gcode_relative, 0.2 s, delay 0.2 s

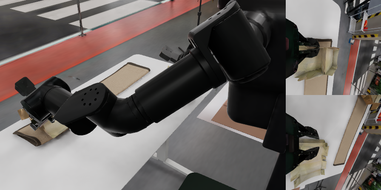R 374 -238 83, 61 -18 -77, 11 -95 31, 37. L 678 248 67, 63 -17 -76, -7 -98 16, 2. Camera -95 757 737, 43 -73 -54, -86 -51 0

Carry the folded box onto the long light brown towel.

T1 G91 G1 X0.0 Y0.0 Z0.0 A0.0 B0.0 C0.0 S35.9
T2 G91 G1 X-0.1 Y0.1 Z-4.6 A0.0 B0.0 C0.0 S0.0
